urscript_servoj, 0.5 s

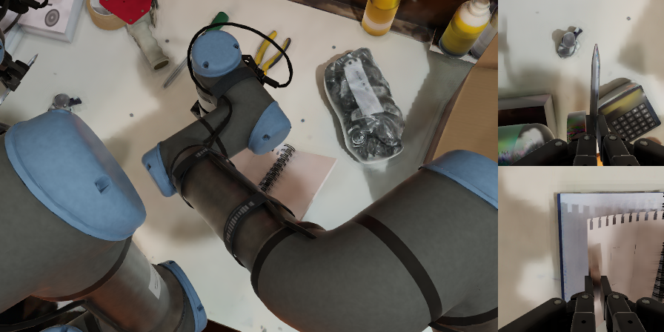R joints -35 -130 -89 -50 90 66, 492 225 112, 0 0 -100, -20 -98 0, 8. L joints -36 -96 -111 -63 90 59, 393 580 278, 0 0 -100, -10 -100 0, 4. Camera 70 14 1135, 35 13 -93, 35 -94 0
servoj([-0.6034, -2.2708, -1.5569, -0.8784, 1.5707, 1.1604]) # right
rq_move(230) # right
servoj([-0.6289, -1.6721, -1.9395, -1.1017, 1.5726, 1.0272]) # left
rq_move(242) # left

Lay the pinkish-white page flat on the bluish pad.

servoj([-0.5820, -2.4190, -1.4576, -0.8302, 1.5705, 1.1811]) # right
rq_move(254) # right
rq_move(255) # left
